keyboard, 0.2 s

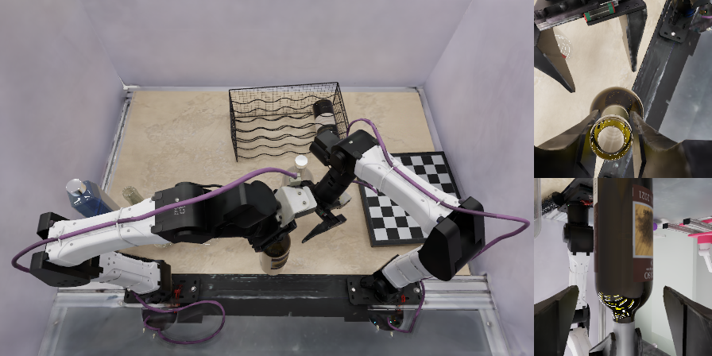R 64 720 274, -53 73 -43, 62 -1 -78, 84. L 24 646 234, 68 69 26, 36 0 -93, 28. Camera 949, 0 88 48, 100 0 0

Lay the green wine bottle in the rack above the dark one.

R> a12 f3 s11 j1 L> x28
